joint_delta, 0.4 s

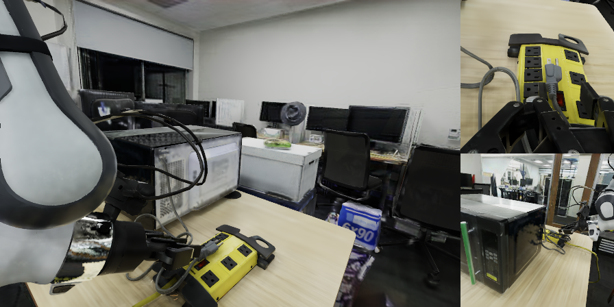R joints -24 17 -11 -147 149 130 3, 485 -257 95, 89 -15 -44, -9 -98 16, 41. Camera 226 -532 380, 79 57 -24, 59 -80 5

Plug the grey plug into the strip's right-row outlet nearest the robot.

R526532509554543546475501
